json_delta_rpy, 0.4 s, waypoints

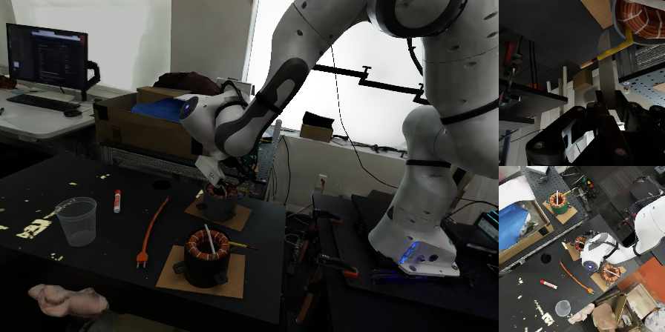R 442 -158 172, -51 -48 -71, 68 -73 1, 19. Camera 406 577 572, 6 -90 -44, -98 -14 16

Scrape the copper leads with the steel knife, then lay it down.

{"arm": {"position": {"x": -6.6, "y": 8.4, "z": -3.3}, "rotation": {"roll": -0.1, "pitch": 0.8, "yaw": 0.2}, "grip": 0.00}}
